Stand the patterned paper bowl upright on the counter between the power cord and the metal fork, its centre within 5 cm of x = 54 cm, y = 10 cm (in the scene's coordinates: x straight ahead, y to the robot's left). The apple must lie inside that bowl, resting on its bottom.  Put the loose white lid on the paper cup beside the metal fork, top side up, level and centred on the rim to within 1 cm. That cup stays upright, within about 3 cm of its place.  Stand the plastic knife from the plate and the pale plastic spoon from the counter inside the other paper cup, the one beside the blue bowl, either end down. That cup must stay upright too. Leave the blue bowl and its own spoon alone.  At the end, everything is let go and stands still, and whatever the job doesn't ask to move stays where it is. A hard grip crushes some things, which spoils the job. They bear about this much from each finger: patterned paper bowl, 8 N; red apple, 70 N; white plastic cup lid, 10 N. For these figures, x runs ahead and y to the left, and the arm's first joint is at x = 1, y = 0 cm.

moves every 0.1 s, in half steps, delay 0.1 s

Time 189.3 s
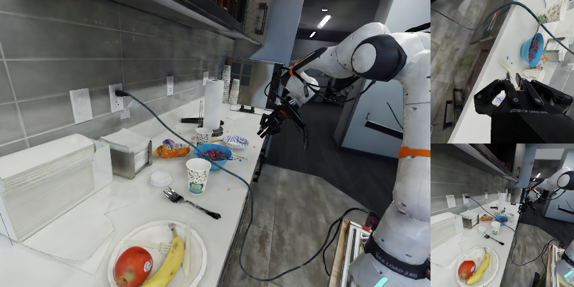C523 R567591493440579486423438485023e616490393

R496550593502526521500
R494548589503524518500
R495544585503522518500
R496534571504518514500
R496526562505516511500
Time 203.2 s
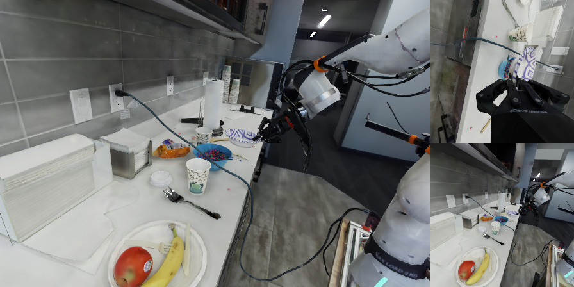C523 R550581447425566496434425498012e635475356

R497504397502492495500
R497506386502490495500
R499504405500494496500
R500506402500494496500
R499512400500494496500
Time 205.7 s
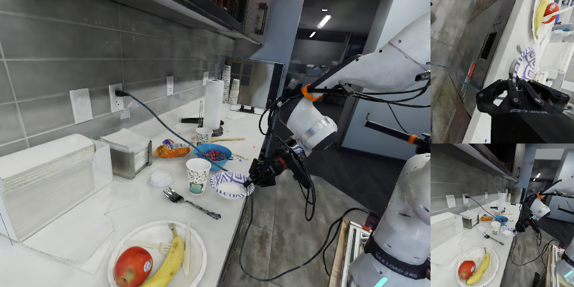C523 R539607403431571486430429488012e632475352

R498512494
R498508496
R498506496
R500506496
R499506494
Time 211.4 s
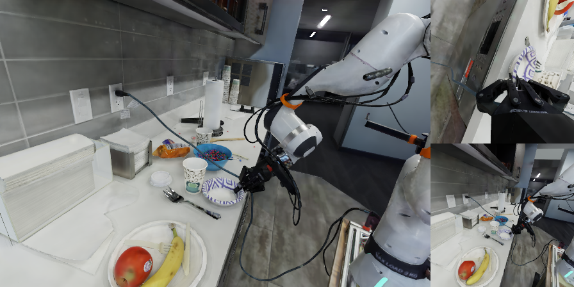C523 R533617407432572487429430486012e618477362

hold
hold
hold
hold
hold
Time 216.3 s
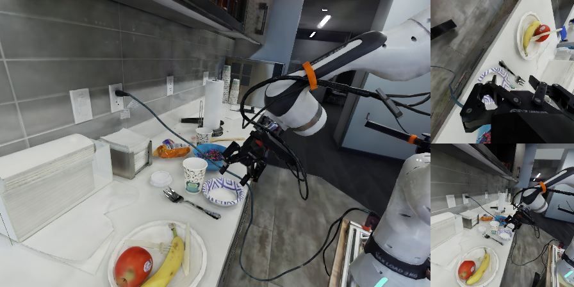C523 R521592386452584475419447476088e633475345

R450478432508484492500
R447482431510478493500
R444486428513476495500
R436490421516470497500
R433492418520466500500
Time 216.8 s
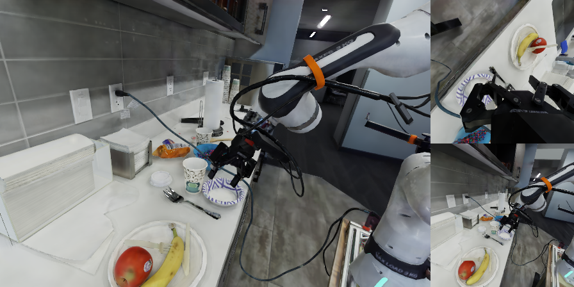C523 R512588374459588475422452460088e631475344

R446496438518474501500
R445498441521472504500
R445502441525470507500
R440502436528464510500
R438504431530458513500
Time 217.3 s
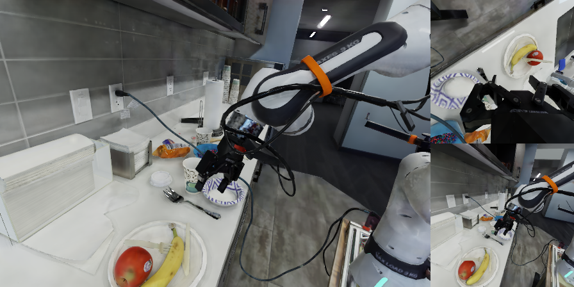C523 R504588362464590477433458439088e627475345

R438504431530456515500
R439506433530456515500
R439506433530454515500
R438504431530454515500
R437504429530454515500
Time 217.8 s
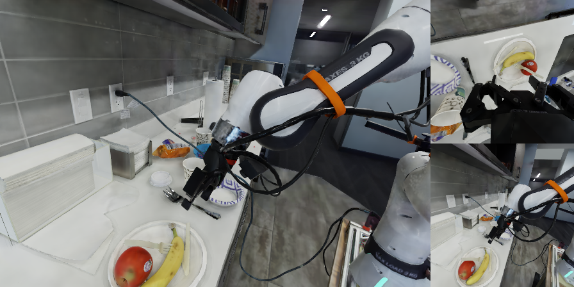C523 R495590351464592484456468416088e621476346

R436502427531454517500
R436502425529454518500
R437502423527456517500
R450500439518470512500
R453498442514474512500
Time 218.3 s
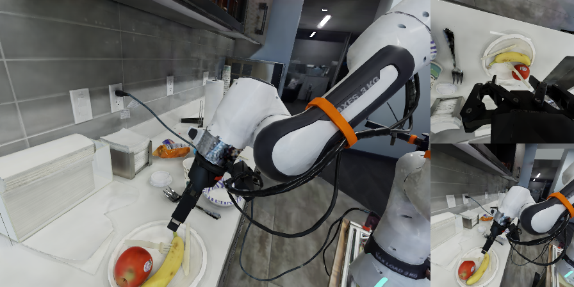C523 R487592341461592491486484402088e613478348

R454496443514476512500
R456494443512476512500
R463492444509482511500
R467492449507486510500
R470492454507488510500
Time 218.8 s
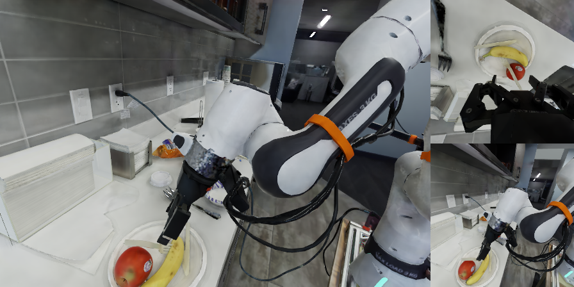C523 R482593335460591494502494400088e608479350

R473490457505490511500
R474490459504490509500
R475490461504492509500
R475490461504492509500
R477490462501494508500
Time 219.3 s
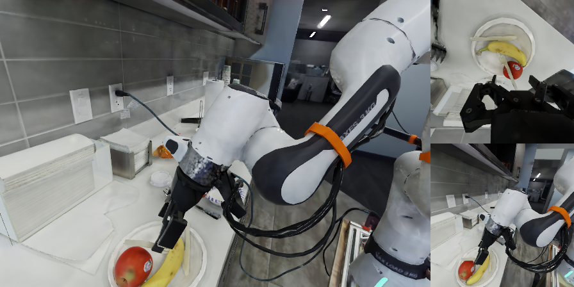C523 R479593331458591495510500401088e605480351

R481490467499496507500
R483490470497498508500
R486488473497498508500
R487488475499498507500
R487488475499498507500
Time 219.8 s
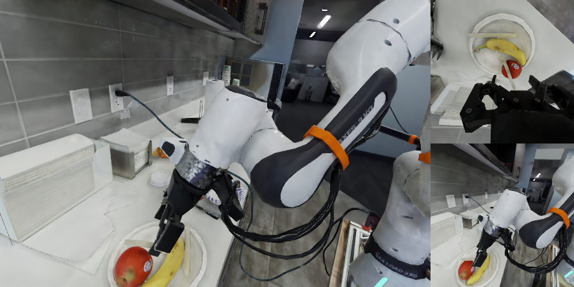C523 R478594330458591495512500401088e604481351

R489488474499500507500
R491490478498500505500
R496494484
R498496494
hold
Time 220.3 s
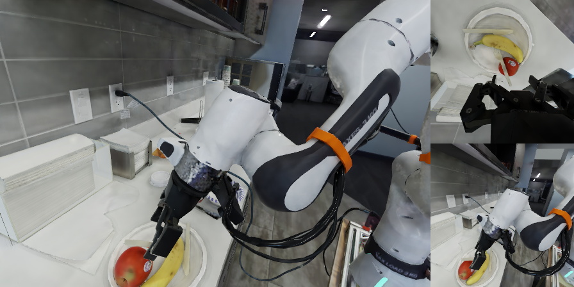C523 R476592327456589494513500401088e604481351

hold
hold
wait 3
R493522499
R484542498
R474560496
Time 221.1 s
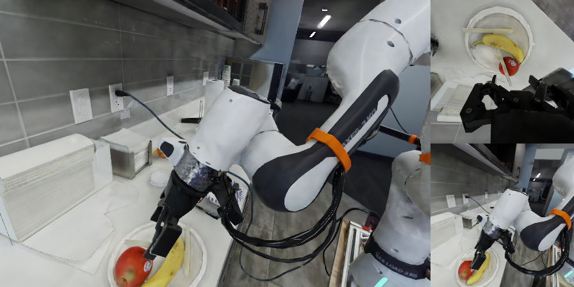C523 R476593327455589495513501401088e603481351

R469572494
R467568494
R465562495
R472538496
R474530496
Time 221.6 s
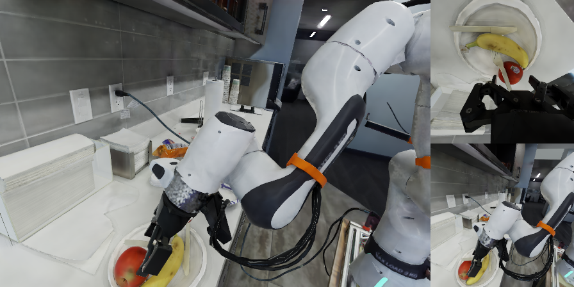C523 R472605327456590495513500401088e593486353

R477524497
R479522496
R484516498
R486516497
R487514499
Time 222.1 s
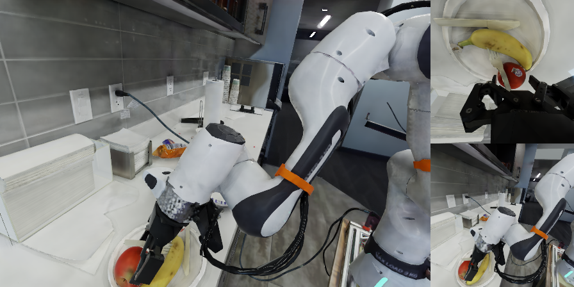C523 R469610326456590494513500401088e588489353

R487514499
R487516499
R485516500
R487514501
R489508500
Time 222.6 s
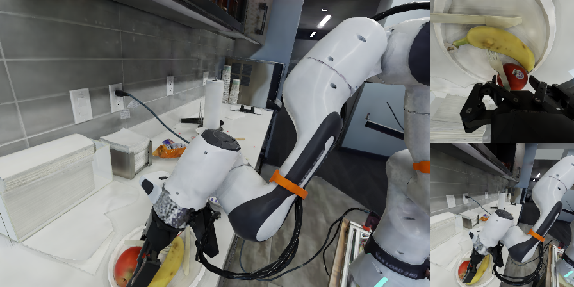C523 R468613326456590494513500401088e586491353

R492502501
R494500501
R496498502
R496498502
hold
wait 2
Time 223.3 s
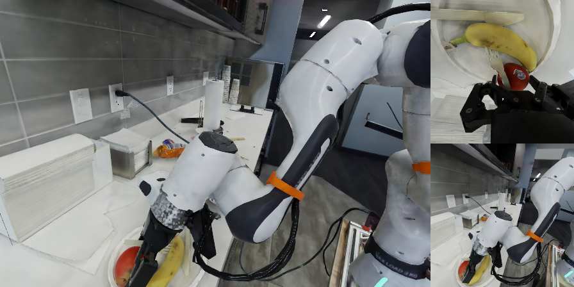C523 R467613326456589494513500401088e584492353

hold
R500500500500500500461
R500500500500500500461
R500500500500500500464
R502500499500500500473
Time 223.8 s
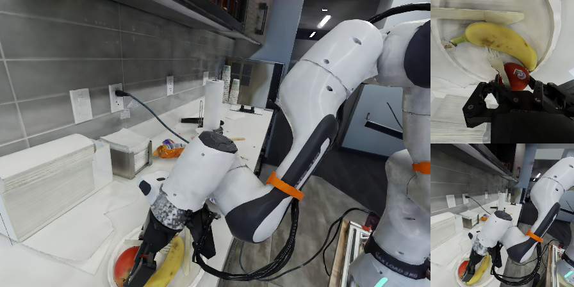C523 R466613326455589494513500401077e584492353

R502500499500500500473
R502500499500500500473
R499490498
R496478495
R478460483
R460444472
R444430461
R433422455
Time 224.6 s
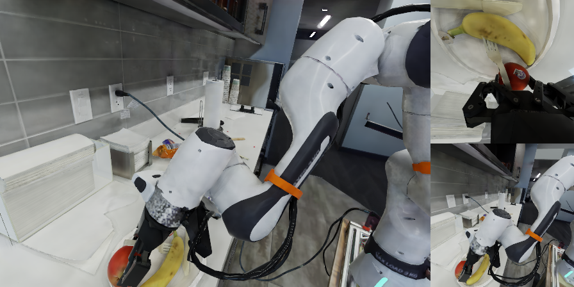C523 R463609324454589494513500401077e584492353

R433416455
R434414458
R467400488
R497386514
R536384554499500494490
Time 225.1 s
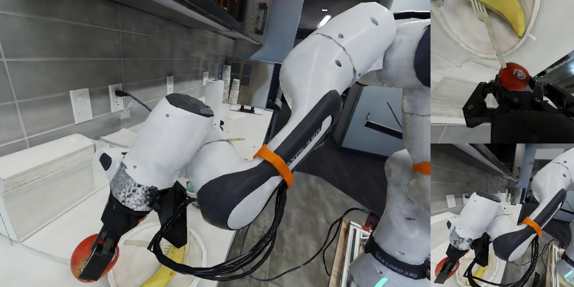C523 R452594317453588495511500401077e585491351

R568382584501504493490
R587412593501508491490
R601444590502508490490
R608474580502510488490
R591490555502506490490
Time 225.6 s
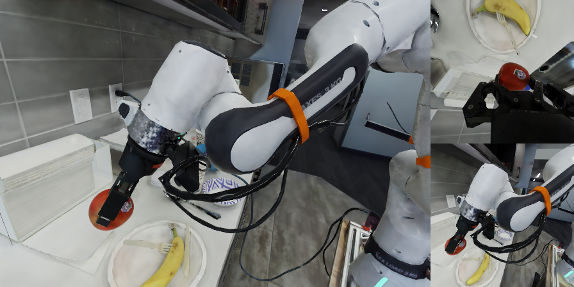C523 R457577332454589497504499400077e596484352

R588494554502506490490
R588494558501508491490
R592494569501510491490
R581492559501508491490
R583490563502508490490
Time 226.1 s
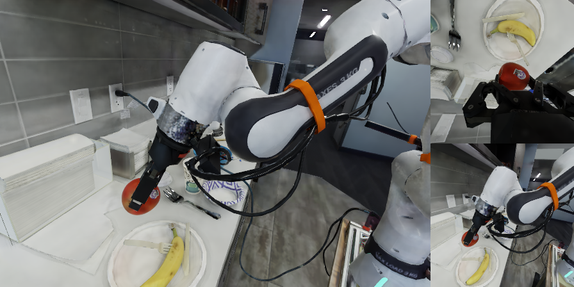C523 R468577343458591500496498400077e605480352

R586490565501508491490
R590490573501510491490
R580490560501508493490
R581490559501508493490
R584492560501510491490
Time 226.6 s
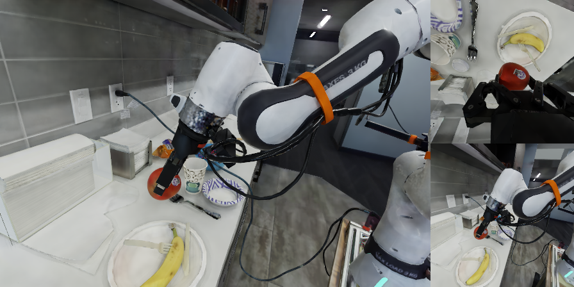C523 R477577355461592503488498401077e613478350

R590492568501510491490
R578492556501508493490
R579492558501508493490
R581492557499508492490
R586494565499510492490
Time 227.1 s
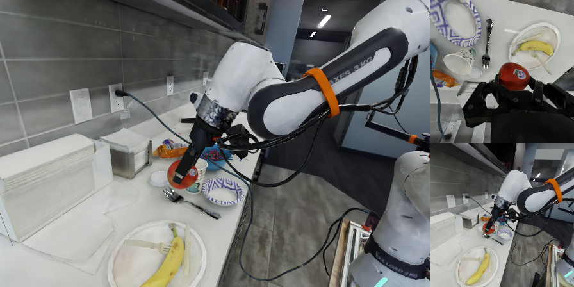C523 R487577367464593507479499402077e620476349

R575492553499508492490
R577496554499508492490
R579498553499508492490
R585502562499508492490
R573500549499506494490
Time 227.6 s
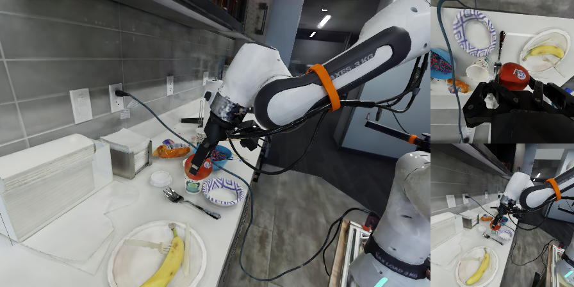C523 R497578379468594509471499404077e625475348

R573510549498506494490
R575518549498506494490
R580528555498506494490
R566520544
R558532539
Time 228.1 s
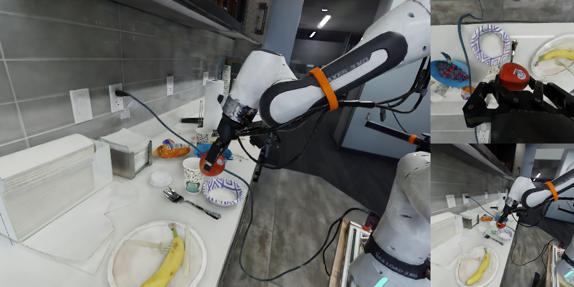C523 R507582391472595511464500407077e628475348

R552544535500498500490
R553558538
R543550530
R539558531
R535566531
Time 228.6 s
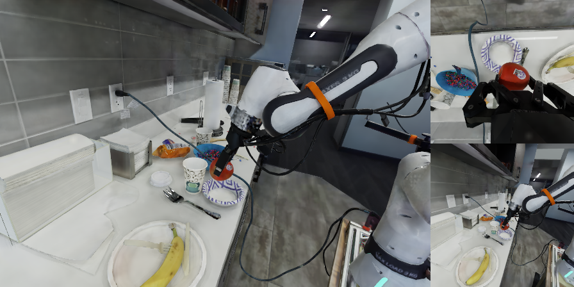C523 R515590398473596511462501407076e628475350

R529560527
R525562522
R520558517
R515540511
R512536508
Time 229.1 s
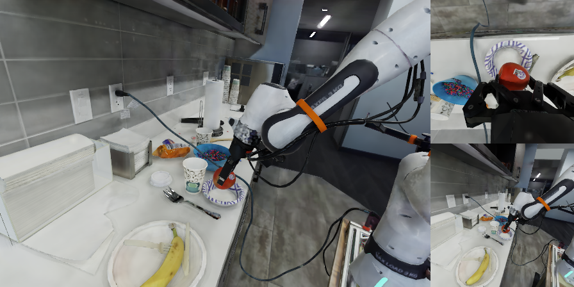C523 R519602402473596511462500407076e623476354

R511532506
R510530504
R510524504
R510520504
R510518504
